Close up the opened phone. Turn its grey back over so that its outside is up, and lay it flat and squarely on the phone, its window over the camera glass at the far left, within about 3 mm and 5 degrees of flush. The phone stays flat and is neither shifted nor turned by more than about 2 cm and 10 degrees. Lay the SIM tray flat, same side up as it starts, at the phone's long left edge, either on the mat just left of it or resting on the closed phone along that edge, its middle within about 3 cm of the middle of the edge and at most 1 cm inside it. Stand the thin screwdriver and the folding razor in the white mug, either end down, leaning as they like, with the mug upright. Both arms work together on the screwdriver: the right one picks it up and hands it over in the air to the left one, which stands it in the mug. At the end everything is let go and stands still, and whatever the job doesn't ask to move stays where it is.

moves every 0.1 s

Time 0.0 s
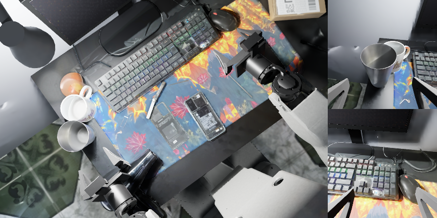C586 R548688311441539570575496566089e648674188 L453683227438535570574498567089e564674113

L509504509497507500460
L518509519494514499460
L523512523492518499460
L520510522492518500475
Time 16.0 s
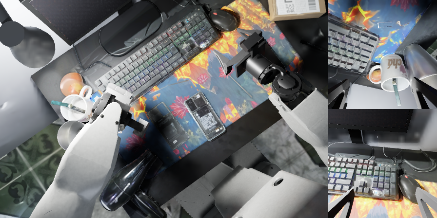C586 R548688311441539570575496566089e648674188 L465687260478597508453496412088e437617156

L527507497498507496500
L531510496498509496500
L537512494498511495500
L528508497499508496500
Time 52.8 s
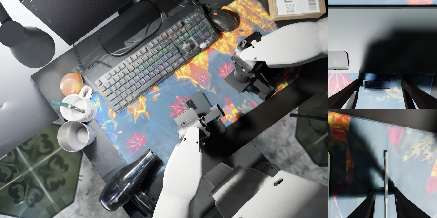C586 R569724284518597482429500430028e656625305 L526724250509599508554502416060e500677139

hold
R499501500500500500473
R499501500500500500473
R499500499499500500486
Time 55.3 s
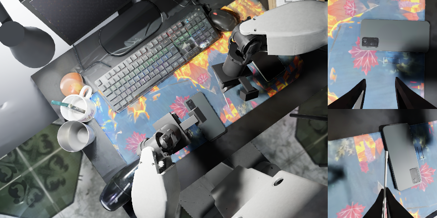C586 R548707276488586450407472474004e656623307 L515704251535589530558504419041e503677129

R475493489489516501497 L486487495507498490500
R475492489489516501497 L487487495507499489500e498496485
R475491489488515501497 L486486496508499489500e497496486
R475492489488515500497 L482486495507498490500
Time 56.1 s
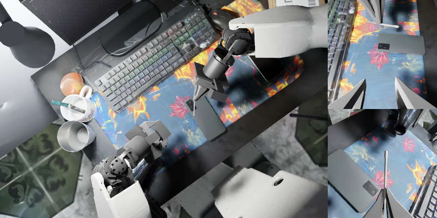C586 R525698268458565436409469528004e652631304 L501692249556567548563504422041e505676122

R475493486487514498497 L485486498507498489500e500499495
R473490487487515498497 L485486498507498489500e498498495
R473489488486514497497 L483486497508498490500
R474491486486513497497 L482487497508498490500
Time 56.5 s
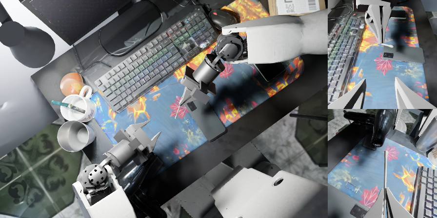C586 R514694265445554436418479553004e648636302 L495685248564552557565503424041e505676121

R475492487487512497497 L484488497507498490500
R480493488488510497497e492518489 L489490498505499492500e498499499
R484494489490508498497e494516490 L493491499505499493500e495498497
R492499492494504499497 L495495499503500496500
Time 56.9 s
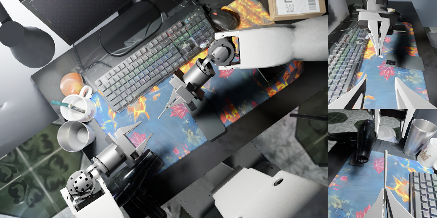C586 R504690262437546438426488567004e645642299 L491681248569539561566501425041e505676121

R496500492495502498497 L493497498502499498500
R495498494495503497497 L493495499502499498500
R494498494495503498497 L494494499502499497500
R493497494495502499497 L496495499502500497500e494497497
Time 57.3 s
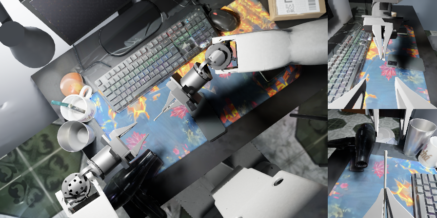C586 R502690260435544438429495570004e644644298 L488680248569536563567500426041e505676121

R494497495495502499497 L496496499502500497500e492496496
R494497496496502499497 L495497499502500498500
R494497496496502499497 L493496499502499498500
R496498496497502499497 L495495500
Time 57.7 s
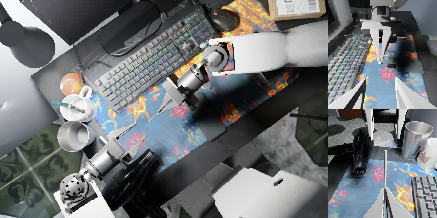C586 R499689259433542439432499573004e643645297 L487679247570532564567499426041e504675120

R499499497 L497497500
R502500497 Le496498498
R502500498 Le496498498
R502499498
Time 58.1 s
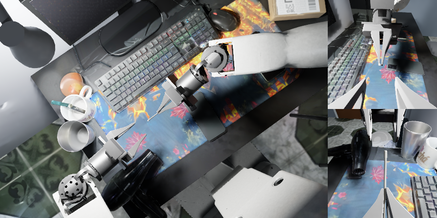C586 R499689259432542439433499574003e642646296 L487678247570531564568499426041e503675120

L499498500
hold
hold
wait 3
L507502506
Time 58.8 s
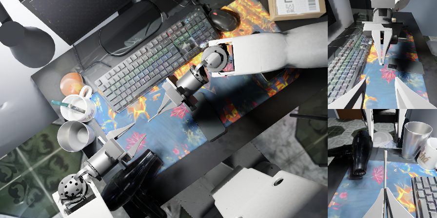C586 R499689259433542439433500574003e642646296 L486678247570531564568499427041e503675120

L512503511
L514503513
L512503511
L509502510
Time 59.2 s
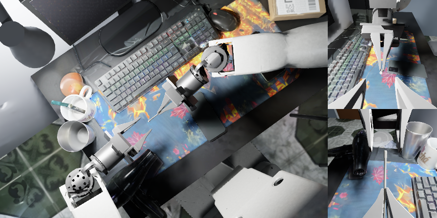C586 R499689258433542439433500574003e642646296 L491679251570531564568500426041e504676122

L507502507
L506502506
L506502506
L507502506
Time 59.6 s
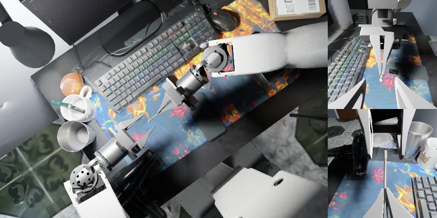C586 R499689258433542439433500574003e642646296 L493680253570531564568500426041e505676123

L507501507
L504501505
L502501502500500500460
L500501501500500500460
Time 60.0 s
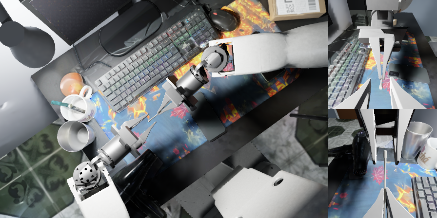C586 R499689258433542439433500574003e642646296 L494680254570531564567500426017e506677124

L501501501500500500473
L501501500500500500493
hold
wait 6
R500500500500500500540
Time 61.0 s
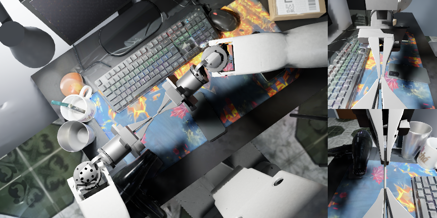C586 R499689259433542439433500574007e643646296 L494680255570531564567500426004e506677124

R500500500500500500540
R499500500500500500534
R499500501500500500513
hold
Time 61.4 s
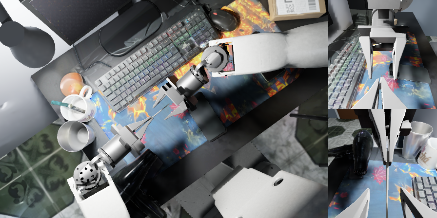C586 R499689258433542438432500574044e643646296 L494680255570531564568500426004e505677124

hold
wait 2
R506496506 L490490495498502502496
R513492512 L480481490497504505496
R514492514 L477479490497503506496
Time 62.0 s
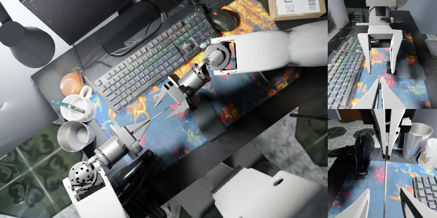C586 R501687260433541438432500573044e644644297 L492677253571534561565500424004e501675124

R517492518 L468479492497504510496
R518491517 L468483492495507511496
R515491513 L473487496495506510496e453478499
R515492515500500500540 L468486497495505511496e449473499
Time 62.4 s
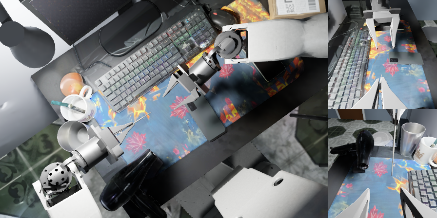C586 R507684266433542438432500574051e650639299 L482671250571547553558504419004e487669125

R517491515500500500540 L464487493494507512496
R515492512500500500533 L468488494495505510496
R516493515501500499513 L465486500496505511496e457470504
R517491516500500500505 L465488501495507511496e452464506
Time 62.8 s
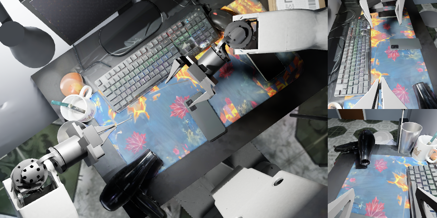C586 R513680271434541438432501573089e655634300 L472668249568559543551504414004e472660127

R514491513e514491499 L469491500495507510496e457465505
R509496508e509496498 L459486505495506512496e458464514
R504502501 L455485511495506514496
R502504496 L465489512496505511496
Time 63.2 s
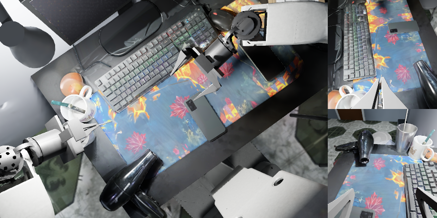C586 R516678275433541439433500574089e658632300 L458665250562571533543504410004e458648131

R501502497 L470493519496506511496e470470527
L471495524495508512496e469467532
L473497520495507511496e472467528
L466494525495507513496e473467535
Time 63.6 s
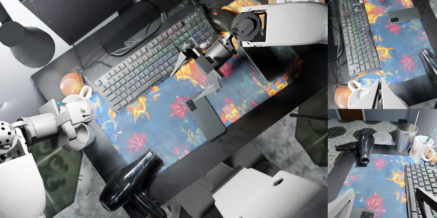C586 R516678275433541439433500574089e658632300 L454667256558578523534502406004e451641141

L464493527495507513496e476467538
L467493527496507513496e479469537
L475493521497505509496e483472527
L483496519498504507496e486477523
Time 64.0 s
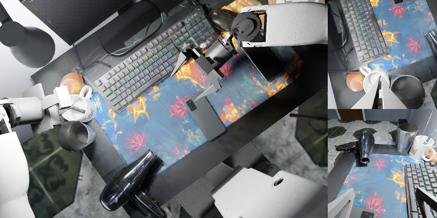C586 R516678275433541439433500574089e658632300 L444667263548586514527501404004e445632150

L485497515499503506496
L488498511499502505496
L491500509499502504496
L494502507499502503496e491482508
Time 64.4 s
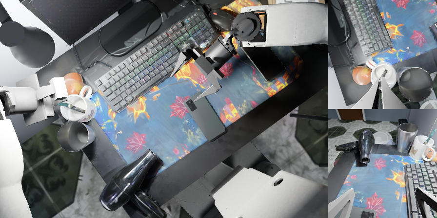C586 R516678275433541439433500574089e658632300 L440667267544589512524501403004e443628156

L496502507499502503496e489479507
L492497507499502503496
L487492507500501503496
L491495506
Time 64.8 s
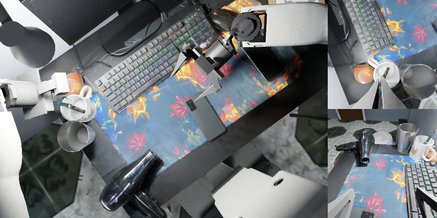C586 R516678274433541439433500574089e658632300 L438668269541591509522500403004e440623158

L497500502e495488501
Le495489500
L498497500
L496493501
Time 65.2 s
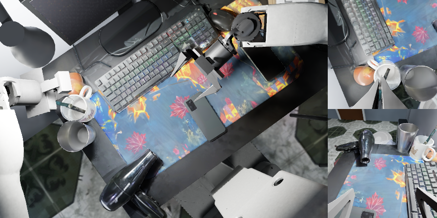C586 R516678274433541439433500574089e658632300 L440669270541591509521500402004e439621159

L496496500
L499500499
hold
hold
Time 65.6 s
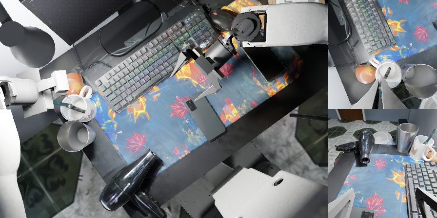C586 R516678274433541439433500574089e658632300 L439668270541591509522500402004e439621159

hold
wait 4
L500515497500500501496
L501530494
L502530493
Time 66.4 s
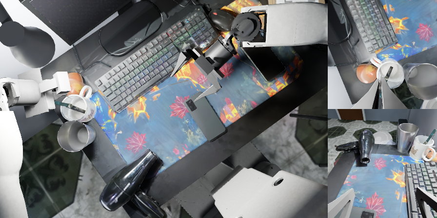C586 R516678274433541439433500574089e658632300 L439672270540591510521502402004e440622159

L503535492e502505497
L501534496e502503500
L499529499
L499513502
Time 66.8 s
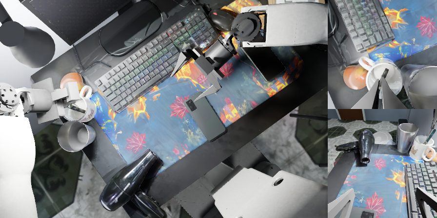C586 R516678274433541439433500574089e658632300 L438685267540591508522499402004e440624157

L500511502
L503514502
L504516502
L503516500
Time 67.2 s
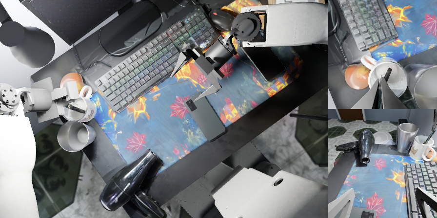C586 R516678274433541439433500574089e658632300 L437688268540591510522501403004e441625158

L503513500e500500502
L502512500e499498502
L502509500
L499504503
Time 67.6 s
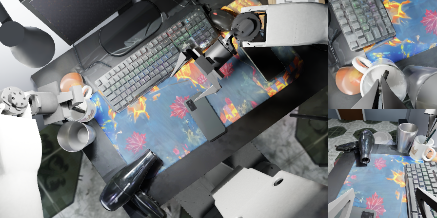C586 R516678274433541439433500574089e658632300 L438694266539592508522499402004e441625158

L500504504
L502504502500501500529
L503503502500501500529
L503501502500501500522
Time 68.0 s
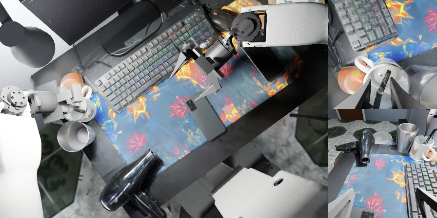C586 R516678274433541439433500574089e658632300 L438694267540591508522500402029e441625159

L502501502501500500505
hold
hold
hold
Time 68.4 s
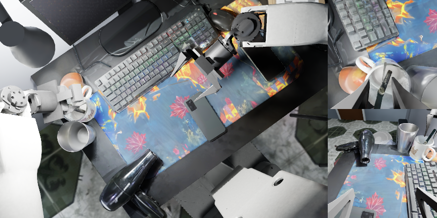C586 R516678274433541439433500574089e658632300 L438694268539591509522500402031e441625159

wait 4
L496477499
L492453498
L489437499500500500540
L481430501501499501540
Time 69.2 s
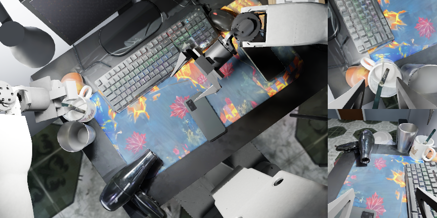C586 R516678274433541439433500574089e658632300 L437679267540591508520499402054e439621158

L486457500501499501540
L495485499501499501526
L502503497499500500515
L503507496498500499505
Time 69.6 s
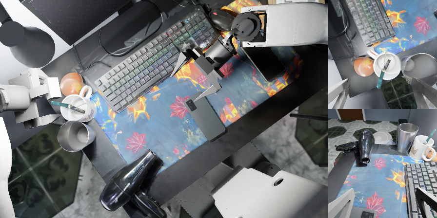C586 R516678274433541439433500574089e658632300 L433671267538592509521501402088e437616156

L502503499
hold
hold
hold
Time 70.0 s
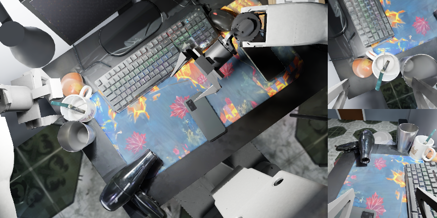C586 R516678274433541439433500574089e658632300 L434671267539592509521501402088e437616156

hold
hold
hold
hold
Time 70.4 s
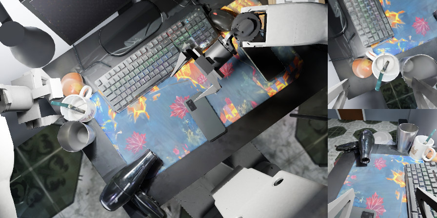C586 R516678274433541439433500574089e658632300 L434671267539592509521500402088e437617156

hold
hold
hold
hold
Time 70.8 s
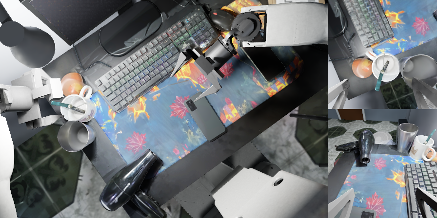C586 R516678274433541439433500574089e658632300 L434671267539592509521500402088e437617156

done
